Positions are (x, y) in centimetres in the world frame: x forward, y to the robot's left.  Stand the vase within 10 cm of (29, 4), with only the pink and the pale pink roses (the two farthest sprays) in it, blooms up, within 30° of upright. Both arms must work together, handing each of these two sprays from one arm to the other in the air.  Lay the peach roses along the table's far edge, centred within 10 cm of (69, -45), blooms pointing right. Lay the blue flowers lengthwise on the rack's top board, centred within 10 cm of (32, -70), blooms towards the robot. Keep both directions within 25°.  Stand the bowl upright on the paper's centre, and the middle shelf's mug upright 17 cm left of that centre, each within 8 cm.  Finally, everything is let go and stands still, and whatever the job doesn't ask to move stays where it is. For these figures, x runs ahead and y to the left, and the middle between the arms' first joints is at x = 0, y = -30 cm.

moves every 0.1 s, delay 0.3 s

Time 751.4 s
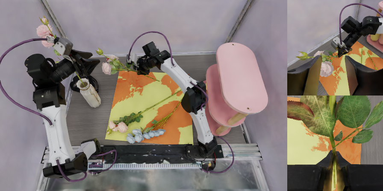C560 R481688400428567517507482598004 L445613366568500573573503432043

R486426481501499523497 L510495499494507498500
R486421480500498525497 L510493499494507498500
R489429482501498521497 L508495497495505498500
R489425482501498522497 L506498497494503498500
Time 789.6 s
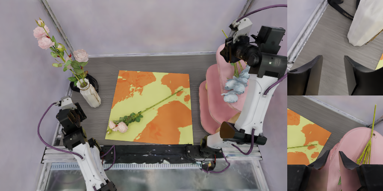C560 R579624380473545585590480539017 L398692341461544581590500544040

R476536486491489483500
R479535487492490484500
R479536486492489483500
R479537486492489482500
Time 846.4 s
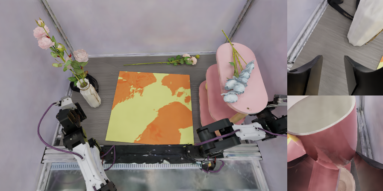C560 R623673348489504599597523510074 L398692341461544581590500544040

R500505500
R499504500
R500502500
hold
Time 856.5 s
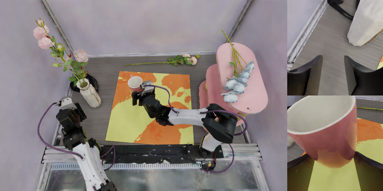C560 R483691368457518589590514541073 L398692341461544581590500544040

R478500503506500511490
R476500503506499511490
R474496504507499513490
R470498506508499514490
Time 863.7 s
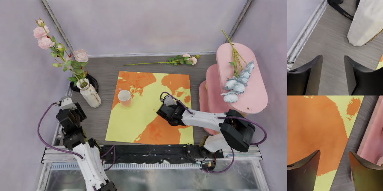C560 R549719348528568568576441527056 L398692341461544581590500544040

R552487486496510480500
R549487485495509480500
R545488486496508482500
R543489486496508482495
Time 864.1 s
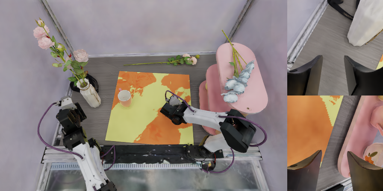C560 R560718346543567560569433526050 L398692341461544581590500544040

R540490486496506483495
R538491486496506484500
R532493487497505486500
R530493487496504486500
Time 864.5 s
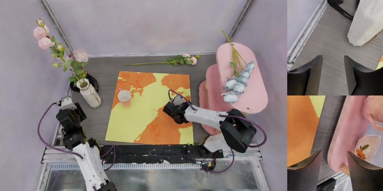C560 R568716344553565555564427524047 L398692341461544581590500544040

R529493487496503486500
R530494487496504486500
R531494486496504486500
R528494487497503487500
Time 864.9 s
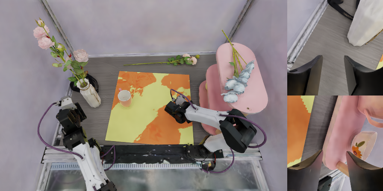C560 R572715343557563552561425524046 L398692341461544581590500544040

R527494488497503487500
R526493488497503487500
R524493489497502488500
R522494489497502489500
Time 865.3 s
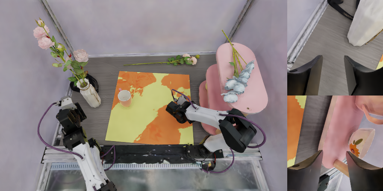C560 R574715342561562550559423524046 L398692341461544581590500544040

R521494490497502489500
R520494490497502490500
R520494490497502490500
R519494490498501490500
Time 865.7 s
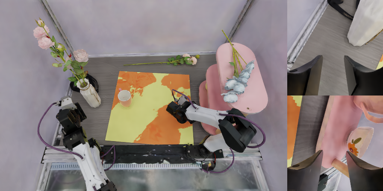C560 R576715342562561549558422524046 L398692341461544581590500544040

R517494491498501491500
R512495494499501494500
R506496498
R502498499
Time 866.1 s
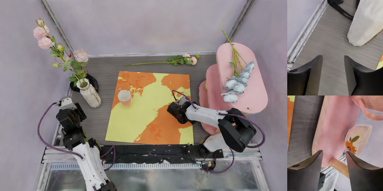C560 R579715340566559547554419525046 L398692341461544581590500544040

hold
hold
R498501500
R498501500
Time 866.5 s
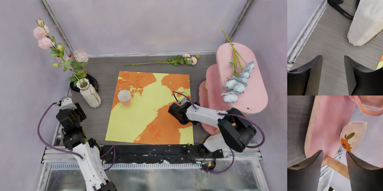C560 R581713339569556546550417526046 L398692341461544581590500544040

hold
hold
hold
hold
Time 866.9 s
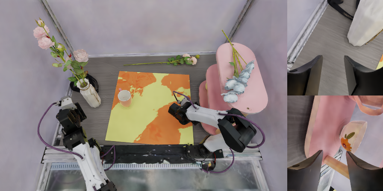C560 R581713339569555546550417525046 L398692341461544581590500544040

hold
R506502498499501498500
R513503496499502495500
R526504491498504490500
R536503490499506487500
R530501493500505488500
R528497497499504493500
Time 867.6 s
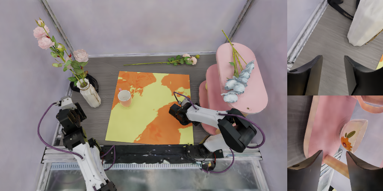C560 R583714338571555545549416525046 L398692341461544581590500544040

R524495501499502497500
R524495501498502499500
R521496505
R515499510497497498500
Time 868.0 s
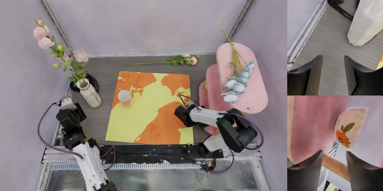C560 R594715333579549537543413523046 L398692341461544581590500544040

R509500511497496498500
R508501512498496498500
R507501513499496498500
R508502512500497498500
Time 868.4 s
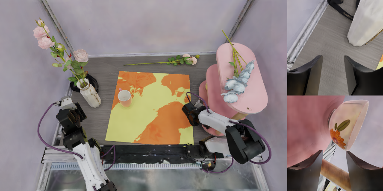C560 R601715332580550533545413522046 L398692341461544581590500544040

R505501511500497498500
R503501511
R503500511
R503500509
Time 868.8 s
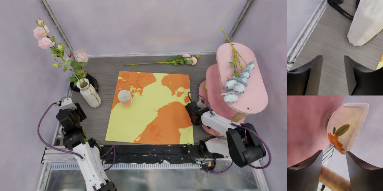C560 R603715333580550533544413524046 L398692341461544581590500544040

R502499508
R500499508
R500499507
R500499506501499500460
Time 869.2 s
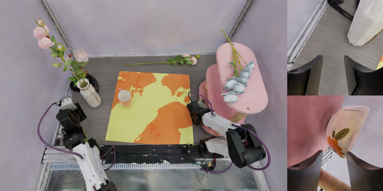C560 R604716334580549534543413525046 L398692341461544581590500544040

R500500505501499500460
R499501505501500501466
R499501503501500501491
R500499502500500500492
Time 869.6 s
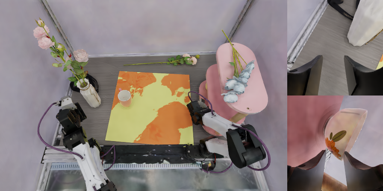C560 R605715335580549535542413525022 L398692341461544581590500544040

R501498502500500499493
R501497501500500499493
R501496501
R500495501
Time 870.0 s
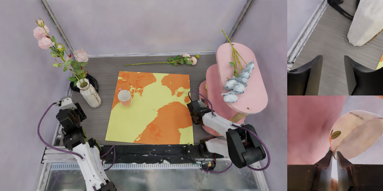C560 R604716336579550535544414525008 L398692341461544581590500544040

R500494501
R500493501
R500493501
R500493501
R500493501
R500493501
R500493502
R500494502
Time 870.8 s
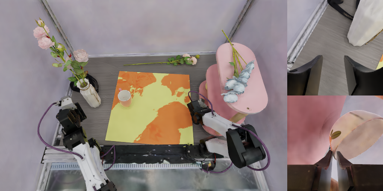C560 R604716336579550535543414526008 L398692341461544581590500544040

R500496502
R500498500
hold
hold
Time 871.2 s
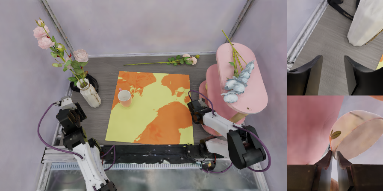C560 R604715336579550535543414525008 L398692341461544581590500544040

hold
hold
R498500501501499498493
R495500500502497497493
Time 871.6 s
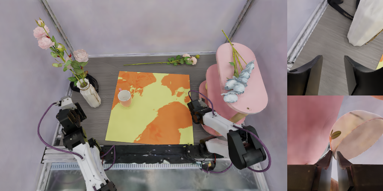C560 R604715336579550535543414526008 L398692341461544581590500544040

R487501498502494496493
R481502496502490494493
R475502491500489494493
R474501488500489495493
R473499485498491498493
R472496485498492500493
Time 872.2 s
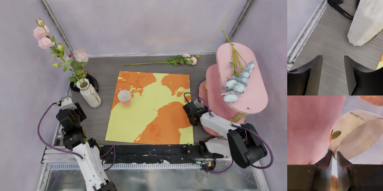C560 R599715337576548543539412528008 L398692341461544581590500544040

R469495485496493501493
R468497484492493502493
R467499485489494503493
R466499486487494503493
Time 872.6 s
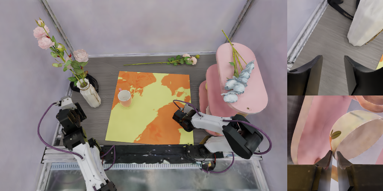C560 R587714336569547556533412533008 L398692341461544581590500544040

R476500487487496501493
R476501490486494500493
R475501494485493499493
R471501497484491499493
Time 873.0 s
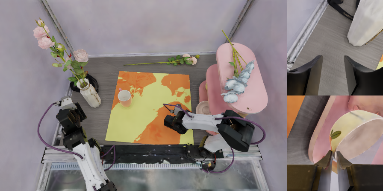C560 R573713336558552562534415540008 L398692341461544581590500544040

R466501501483488499493
R465503503482487498493
R463504505482485499493
R472506502485488499493
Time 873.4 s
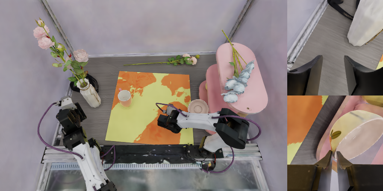C560 R562711338551559563535419548008 L398692341461544581590500544040

R470508503486487500493
R467508505486487500493
R459509509485485501493
R466509506487487502493
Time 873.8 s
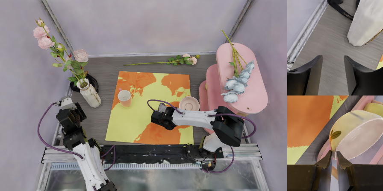C560 R551710341543566562530425559008 L398692341461544581590500544040

R465509507487486502493
R463509507486485502493
R456509510485484503493
R464510507487487503493
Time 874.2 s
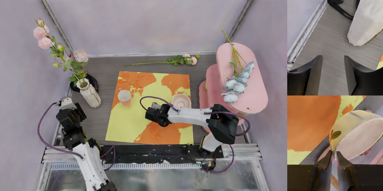C560 R541710345535571561524430567008 L398692341461544581590500544040

R464510508487486504493
R462511508487485504493
R454510512486483505493
R463510509489487505493
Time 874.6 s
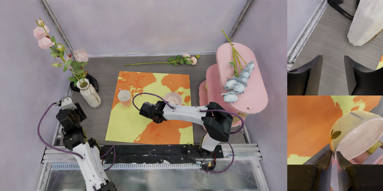C560 R530710348526576559516436575008 L398692341461544581590500544040

R462511510488486506493
R462511510488486505493
R458511512487485506493
R463510509489487506493
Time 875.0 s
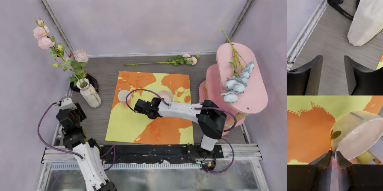C560 R520710352517581555508443582008 L398692341461544581590500544040

R469514505490488506493
R474517503491490506493
R475519504492491506493
R477517504493493506493
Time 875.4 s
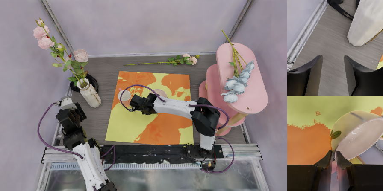C560 R511711355510585551500449586008 L398692341461544581590500544040

R480516502494494506493
R483514501495496506493
R485515500496497506493
R487517499496497506493
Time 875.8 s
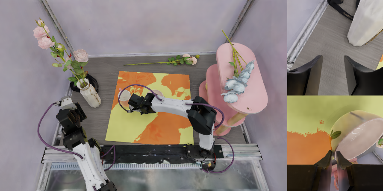C560 R508715357508588547495453588008 L398692341461544581590500544040

R488516499496497506493
R490517498496497505493
R492518497496498504493
R494518496495498503493
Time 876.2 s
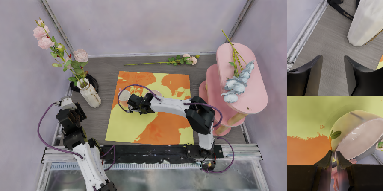C560 R506716357506588547495453588008 L398692341461544581590500544040

R496518495495498503493
R496517495495498503493
R496516495495498503493
R496515495495498503493
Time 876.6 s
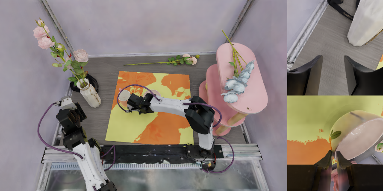C560 R505717358504588548495452588008 L398692341461544581590500544040

R496513495495498503493
R497509497497498502493
R497504499
R498502499
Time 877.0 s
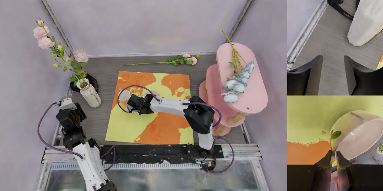C560 R505719357503589546495454589008 L398692341461544581590500544040

R499502499
R500502499
R500502498
R500501498
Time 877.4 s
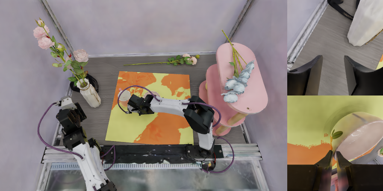C560 R504720357502589545494455589007 L398692341461544581590500544040

hold
hold
hold
hold
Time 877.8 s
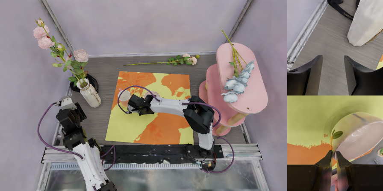C560 R504720357501589545494455589007 L398692341461544581590500544040

hold
hold
hold
hold
hold
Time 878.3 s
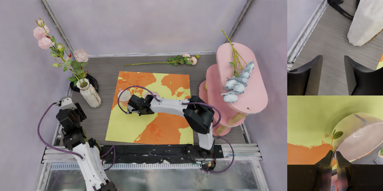C560 R504721357501590544494456589007 L398692341461544581590500544040

R500499500500500500530
R500498500500500500530
R500493498500500500527
R502489496
R502475490
R502462485500502500500
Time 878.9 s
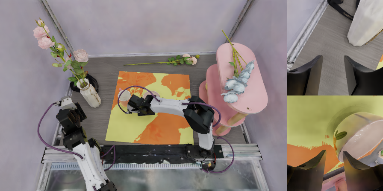C560 R504721357500590544494456590034 L398692341461544581590500544040

R502445483500504504500
R498432483500505508500
R500437485500506508500
R504449487499506506500
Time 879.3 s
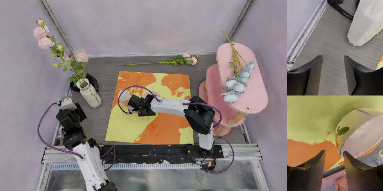C560 R505718355502590543494457590035 L398692341461544581590500544040

R507471489498504502500
R508485491497503499500
R505490493
R503489495
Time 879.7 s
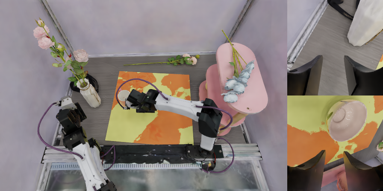C560 R503702353494589545503455589035 L398692341461544581590500544040

R501489497
R500489498
R500490498
R500494498
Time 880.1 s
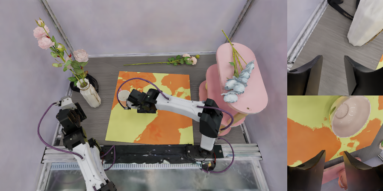C560 R504701351496591542503458591035 L398692341461544581590500544040

R501497498
R501498499
R500498501
R500498501
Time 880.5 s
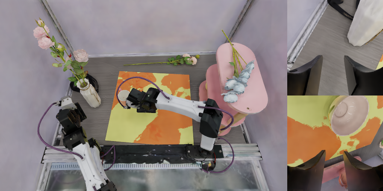C560 R504699350496591542504458591035 L398692341461544581590500544040

R499498501
R499498501
hold
hold
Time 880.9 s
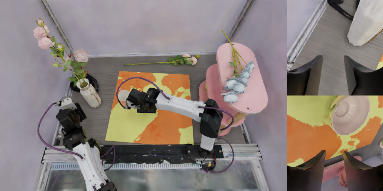C560 R504699350497591542504458591035 L398692341461544581590500544040

hold
hold
hold
hold
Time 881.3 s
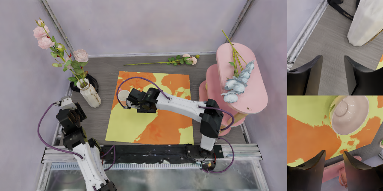C560 R504699350496591542504458591035 L398692341461544581590500544040

hold
hold
hold
hold
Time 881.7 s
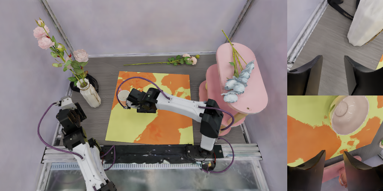C560 R504698350496591542504458591035 L398692341461544581590500544040

hold
hold
hold
hold
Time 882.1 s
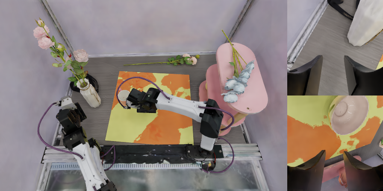C560 R504698350496590543504458590035 L398692341461544581590500544040

done
